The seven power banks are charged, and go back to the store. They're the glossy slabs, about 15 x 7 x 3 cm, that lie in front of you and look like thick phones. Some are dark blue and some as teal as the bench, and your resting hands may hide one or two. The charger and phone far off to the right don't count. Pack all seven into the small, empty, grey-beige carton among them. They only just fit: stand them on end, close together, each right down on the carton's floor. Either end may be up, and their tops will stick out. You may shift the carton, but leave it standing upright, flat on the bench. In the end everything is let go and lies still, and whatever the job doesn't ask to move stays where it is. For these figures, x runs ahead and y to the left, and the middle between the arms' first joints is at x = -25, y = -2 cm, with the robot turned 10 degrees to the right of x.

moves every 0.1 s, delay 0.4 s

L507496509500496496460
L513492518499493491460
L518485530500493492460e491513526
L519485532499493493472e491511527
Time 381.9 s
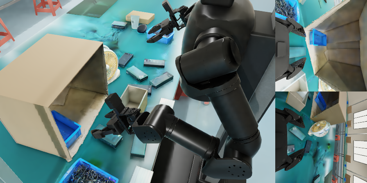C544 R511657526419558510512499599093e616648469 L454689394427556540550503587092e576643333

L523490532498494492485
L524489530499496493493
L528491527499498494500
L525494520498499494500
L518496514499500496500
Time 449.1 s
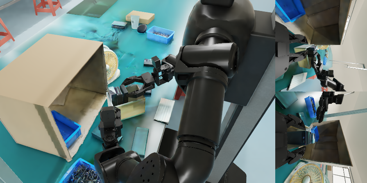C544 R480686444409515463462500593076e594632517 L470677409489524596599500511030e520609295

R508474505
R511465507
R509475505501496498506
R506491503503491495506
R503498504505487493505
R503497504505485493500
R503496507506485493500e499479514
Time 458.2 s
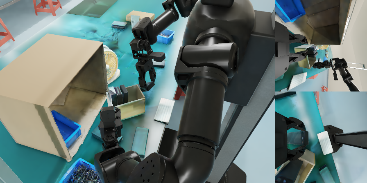C544 R518700466523596484442500418066e563610529 L470677409489524596599500511030e520609295

R492492499493517495490
R491493499494518496490
R493493501494518497490
R494494502494518497490
R495494503494518497490e522502505
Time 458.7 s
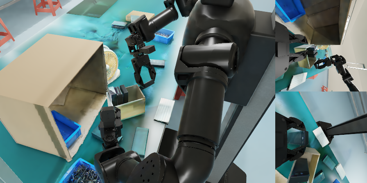C544 R516694464531586460421500439066e565610529 L470677409489524596599500511030e520609295

R496494504493518497490e523501505
R497493506492518498490
R499494507493518498490
R500491508492518499490
R501487508492517499490
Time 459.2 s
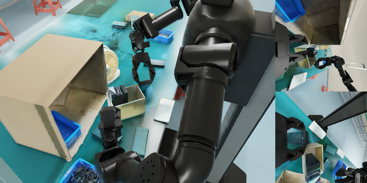C544 R512691463520579442405500468066e573609532 L470677409489524596599500511030e520609295

R501481507491516500490
R500474504490516501490
R497467499489516503490
R495462496490516504490
R493457489489515504490
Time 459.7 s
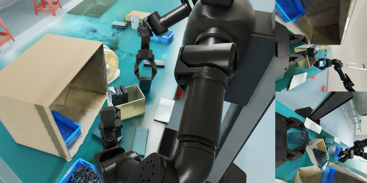C544 R512688467500569428400501501066e586606535 L470677409489524596599500511030e520609295

R491456486489515504490
R490455484490515505490
R489454483490515506490
R488452480491516507490
R487450478492516506490
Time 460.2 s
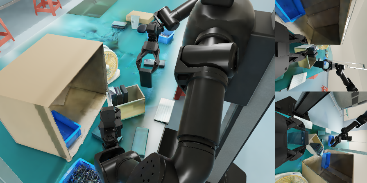C544 R510674467474556421405502532066e600596538 L470677409489524596599500511030e520609295

R488453475493516505490
R486457475495517505490
R485466474497517504490
R486473474498516504490
R491479480498508504490
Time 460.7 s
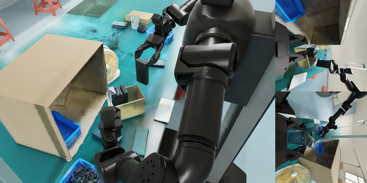C544 R503654461446543428420501561066e608586538 L470677409489524596599500511030e520609295

R492484480497507503490
R488490484499512502490
R490487480498510502490
R493486480497507503490
R492487485498506503490e492524496
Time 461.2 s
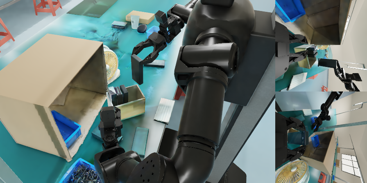C544 R497646453426540446441500580066e608587538 L470677409489524596599500511030e520609295

R494489488498504502490e493522495
R493485489498504503490
R493486491499503504490
R494487490498503503490
R494487491498503503490
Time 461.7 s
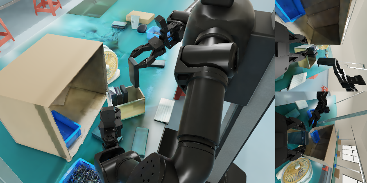C544 R493646448418541459456500590066e602597537 L470677409489524596599500511030e520609295

R495488490498503503490
R496487492498502503490
R498488494498500503490
R498488496499499503490
R498488496499499503490
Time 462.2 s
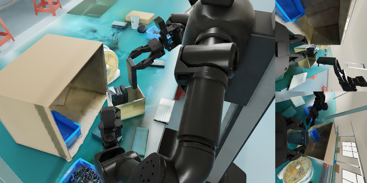C544 R490646446415540466462500593066e599604535 L470677409489524596599500511030e520609295

R497488497
R497488497
R497490498
R498493499
R499497499
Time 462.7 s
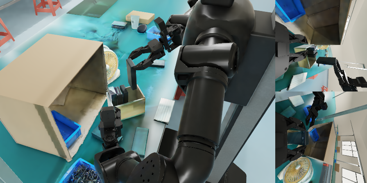C544 R490645445415540466463500593066e598606535 L470677409489524596599500511030e520609295

R500498499
hold
hold
hold
hold
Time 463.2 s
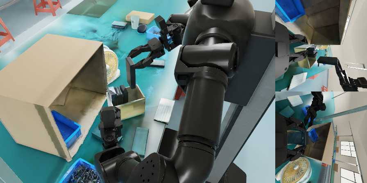C544 R489643444414538466463500593066e598606535 L470677409489524596599500511030e520609295

R499503500499500501490
R498507500499500502490
R499520501
R501528500
R502529499
R502529499
R502529499
R502529500
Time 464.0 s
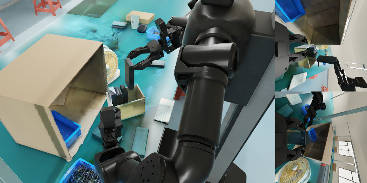C544 R488646444413535465463499593066e599608534 L470677409489524596599500511030e520609295

R501534500
R501538501499500500490
R502533501
R503533501
R501530501e506516489
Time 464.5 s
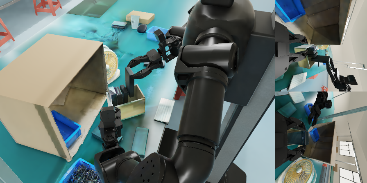C544 R488659444413535465463499593066e600613531 L470677409489524596599500511030e520609295

R501529501500500500490e506516488
R501520502
R499515501
R499513499
R501514499
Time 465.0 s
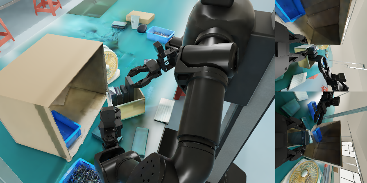C544 R488674445413534464462500593066e601620527 L470677409489524596599500511030e520609295

R502513500
R502510500
R501508500
R500508500
R500509500
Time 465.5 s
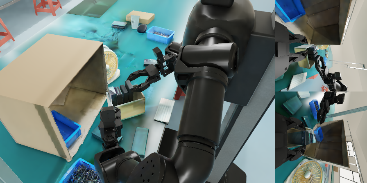C544 R487680446412533465463499593066e601623524 L470677409489524596599500511030e520609295

R500507501
R501507501
R501507501
R501507501
R501507501
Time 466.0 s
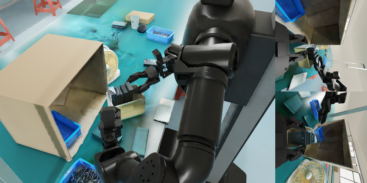C544 R487683446412533465462500593066e601625523 L470677409489524596599500511030e520609295

R501506501
R502505501
R502504501
R502504501
R502503501
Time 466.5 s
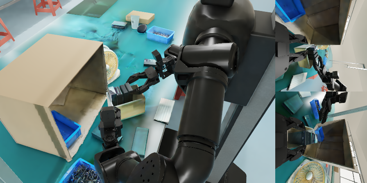C544 R486684446412533465462500593066e600625523 L470677409489524596599500511030e520609295

R501502501
hold
hold
hold
hold
R500501500500500500514
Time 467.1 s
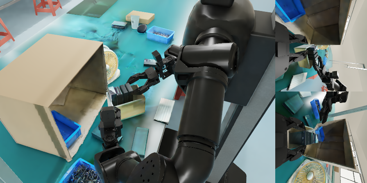C544 R487685446413533465463500593066e601625523 L470677409489524596599500511030e520609295

R500501500500500500511
R501501500500500500509
R503506500
R503506500
R503506500
R502504500
R503495501
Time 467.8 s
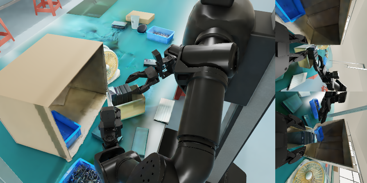C544 R486683446412532465463500593076e600625523 L470677409489524596599500511030e520609295

R504487501
R508474504
R510465506
R506474512502502496511
R502488517504504491511
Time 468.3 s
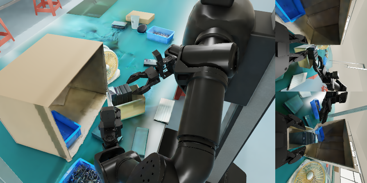C544 R487684446413533465463500593076e601624524 L470677409489524596599500511030e520609295

R500495527504505489509
R500498534505505488500
R498498527505504492500
R497497525503503494500
R501504531503504491500
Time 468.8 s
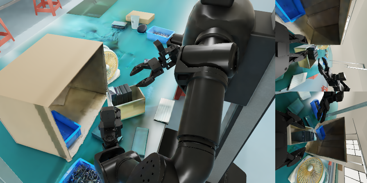C544 R492675452415544469467501594085e603615530 L470677409489524596599500511030e520609295

R500504539504505490500e503484506
R498500523502503495500e503492502
R499501523502503496500
R504509530503504491500
R501509539504504490500
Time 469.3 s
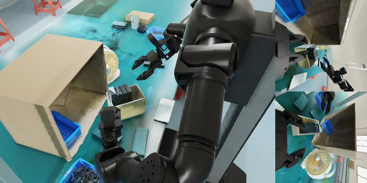C544 R493678467424561479474501597087e603606534 L470677409489524596599500511030e520609295

R497502525502503495500
R498503525502503494500
R503509530502504491500
R500509538503505491500
R500505525502503494500
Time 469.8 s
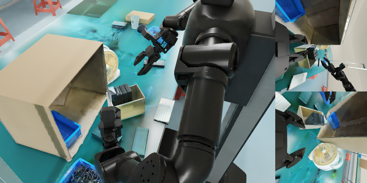C544 R495682480433572485480501598087e603601536 L470677409489524596599500511030e520609295

R499504525502503494500
R504509529501504491500
R502510536502505490500
R500506523501503494500
R499505522501503495500
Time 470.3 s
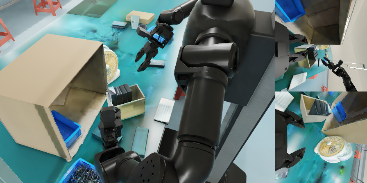C544 R497686494444582491486500599087e601599537 L470677409489524596599500511030e520609295

R506510528501504491500
R505511534501505490500e490510498
R501505522501503494500e493509498
R502506521500503494500
R508510528500504491500
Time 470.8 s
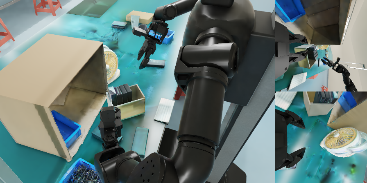C544 R501692507458591496492500600087e597600537 L470677409489524596599500511030e520609295

R507511535501505490500
R504507521500503494500
R504506521500503494495
R509509528500504490495
R508510534500505489495
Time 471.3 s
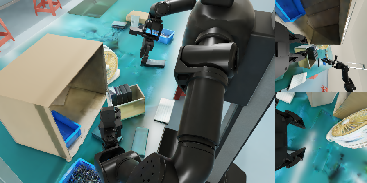C544 R505698521473596499498500600087e592603536 L470677409489524596599500511030e520609295

R503505521500503494500
R504505519500503494500
R507507521499503491500
R506506523500504491500
R503504518500503494500
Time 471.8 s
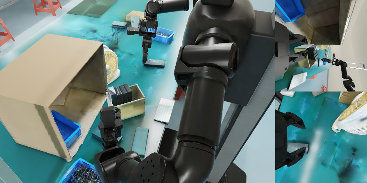C544 R510702534489599500504500600083e583605535 L470677409489524596599500511030e520609295

R501503511500502497500e488490501
R502503509500502496500e485489501
R504502513500502494500
R503502511500502494500
R501502507500502496500
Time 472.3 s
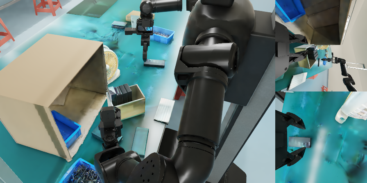C544 R513706543502600499509501600082e574606534 L470677409489524596599500511030e520609295

R501502506500502497500
R501502506500501497500
R501501505500501497500e487490498
R501501504500501497500e487489499
R502500509501501497500
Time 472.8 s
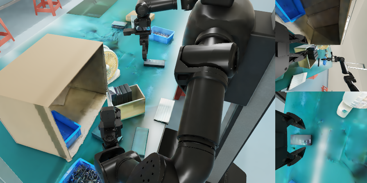C544 R515707547510599498512500599082e566603533 L470677409489524596599500511030e520609295

R500500505
R499500502
hold
hold
hold
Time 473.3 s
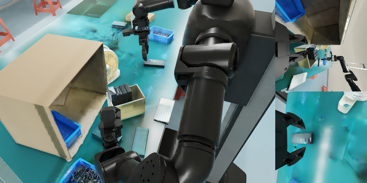C544 R516708549516599497514500599082e561601532 L470677409489524596599500511030e520609295

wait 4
R500509501
R500519501
R503522499
R504519499
R503515500
R503513500
R502510499
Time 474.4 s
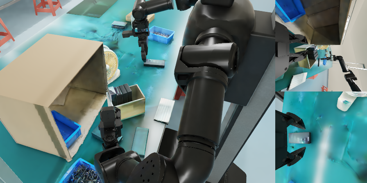C544 R515712550515599498514500599082e559602530 L470677409489524596599500511030e520609295

R502507499
R501504500
R502503500
R501502500500500500464e498496501
R501501499500500500464e498495501
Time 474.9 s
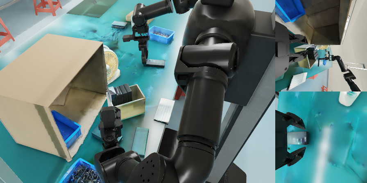C544 R516719550515599498514500599082e557605528 L470677409489524596599500511030e520609295

R502499504501500499471
R502500501500500499482
R502500501501500500482
R502500500500501500482
R502493500500500505490
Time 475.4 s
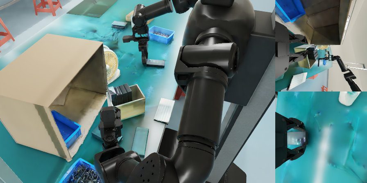C544 R516720549515599497514500599064e557604528 L470677409489524596599500511030e520609295

R501487500502499511490
R502481498502498517490
R503478494501497519490
R505478492501496519490
R507478491501495519490
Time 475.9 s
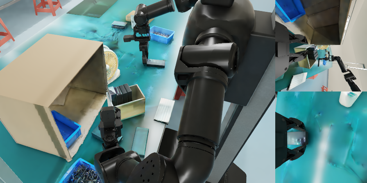C544 R516718550510599499514500599064e563603531 L470677409489524596599500511030e520609295

R510479491501494519490
R512480492501494518490
R516482491500495518490
R517483491499495518490
R521485493499495517490
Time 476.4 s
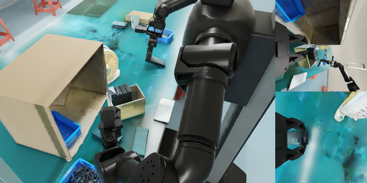C544 R517707548475597502507500600064e595592539 L470677409489524596599500511030e520609295

R521486493499495517490
R522488495499495517490
R522489496498495517490
R524492500498495517490
R525493501498495516490
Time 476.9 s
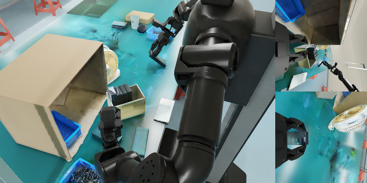C544 R522697545443582498496500600064e615580536 L470677409489524596599500511030e520609295

R522489496497495516490
R517483491496494516490
R505485481497496511490
R495488475499499506490
R485482468498499507490
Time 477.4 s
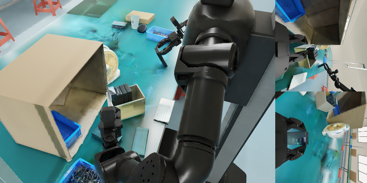C544 R532690542420558487484500599064e620579534 L470677409489524596599500511030e520609295

R488484480498500506490
R489486481499500504490
R486486475499500504490
R482482469498499506490
R485485480499500505490
